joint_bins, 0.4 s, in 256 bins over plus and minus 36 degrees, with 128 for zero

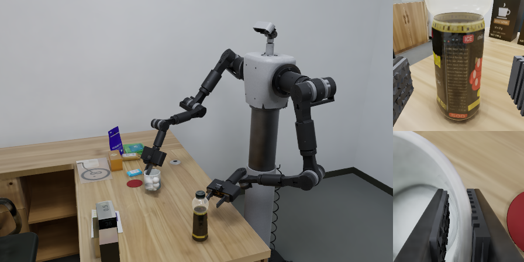R joints -51 95 61 -52 19 55 -7, 696 -44 103, 48 30 -83, 52 -85 -1, 11. L joints -83 -77 148 -89 80 92 -106, 491 398 132, 81 57 -14, 58 -82 1, 59. Camera 1035 1673 983, -32 -88 -34, -94 35 0

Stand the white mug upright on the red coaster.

137 103 152 142 132 121 133 0 128 128 128 128 128 128 128 186
